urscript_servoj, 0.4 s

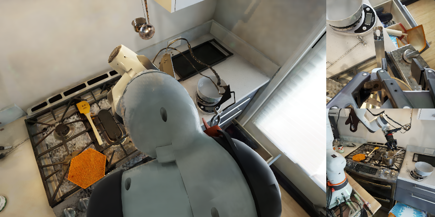R joints 8 5 -6 -121 -39 115 -62, 537 -116 263, -5 -59 -80, -99 10 -2, 42. Camera 99 36 903, 53 -12 -84, -22 -97 0
servoj([0.1311, 0.0813, -0.0997, -2.1070, -0.6834, 2.0106, -1.0750])
rq_move(135)

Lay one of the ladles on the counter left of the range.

servoj([0.1335, 0.1174, -0.0970, -2.0851, -0.7507, 2.0592, -1.1331])
rq_move(134)
